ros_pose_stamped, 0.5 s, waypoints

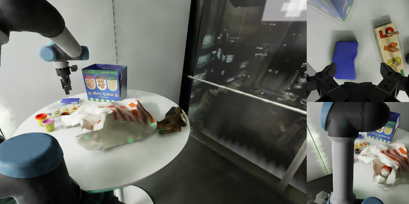R 489 -495 94, -7 0 -100, -66 75 5, 85. Camera -356 137 474, 34 -84 -43, -92 -39 3
pose: {position: {x: 0.4893, y: -0.4949, z: 0.0942}, orientation: {x: 0.356, y: -0.934, z: -0.012, w: 0.035}}
gripper: {position: 0.0848}

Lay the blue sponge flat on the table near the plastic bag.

pose: {position: {x: 0.5219, y: -0.5171, z: 0.0578}, orientation: {x: 0.324, y: -0.946, z: 0.002, w: 0.000}}
gripper: {position: 0.0850}
